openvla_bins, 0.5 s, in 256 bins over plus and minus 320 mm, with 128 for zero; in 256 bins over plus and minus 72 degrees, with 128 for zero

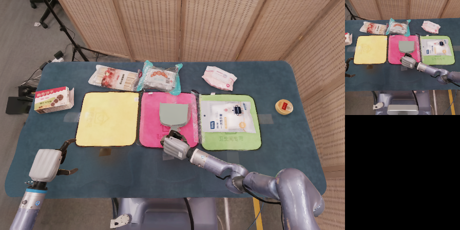R 7 98 796, 0 -5 100, -100 -1 -1, 62, tips -40 81 125, -54 135 136, -59 80 103, -62 71 73, -74 69 56. L -384 156 691, 50 -10 86, -3 -99 -10, 103, tips 4 56 144, 13 150 149, 30 78 108, 41 74 87, 54 72 71. Camera 829, 1 -36 -93

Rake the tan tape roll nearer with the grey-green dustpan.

128 129 132 128 128 128 144 128 128 128 128 128 128 128 128 128 128 128 128 128 128 128 128 128 128 128 128 128 255 128 128 128 128 128 128 128 128 128 128 128 128 128 128 128
